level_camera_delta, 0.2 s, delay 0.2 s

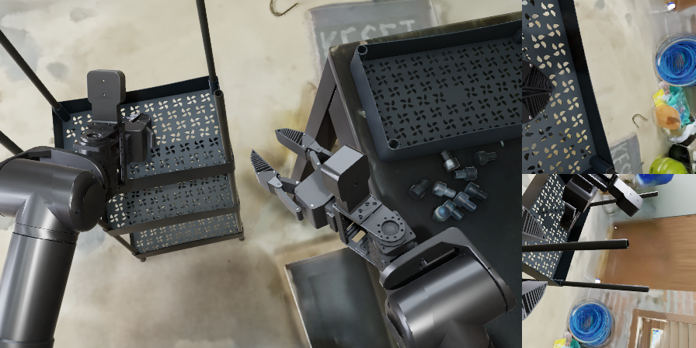R 13 672 294, -64 33 70, 74 0 68, 43. L -221 821 412, 5 74 67, 100 0 -8, 0. Camera 1467, 0 94 35, 100 0 0

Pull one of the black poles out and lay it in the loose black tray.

R461512511500498501499 L501502500500500500500
